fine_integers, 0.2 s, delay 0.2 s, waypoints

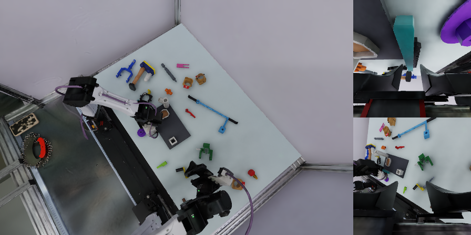R 283 -246 193, 61 52 -60, 30 -85 -43, 85. L 223 178 26, 4 24 -97, -100 10 -2, 51. Camera 217 -169 955, 15 21 -97, 81 -59 0
28268,-24645,19295,-24121,-1599,-9640,8460,22278,17758,2563,-19775,21749,2227,5133

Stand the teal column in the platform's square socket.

28277,-24560,19278,-24056,-1722,-9604,8460,22071,18154,1763,-19730,21717,2383,1146
